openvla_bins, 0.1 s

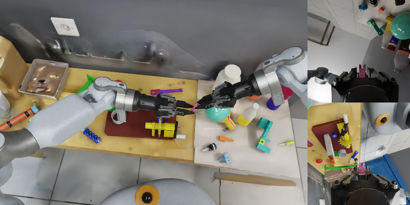R 144 9 784, -83 33 44, -11 68 -72, 16. L 123 23 799, 99 15 2, 9 -66 75, 28. Camera 991, 0 -46 -89

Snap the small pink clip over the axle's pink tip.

128 128 128 128 128 128 0 123 127 128 128 128 128 71
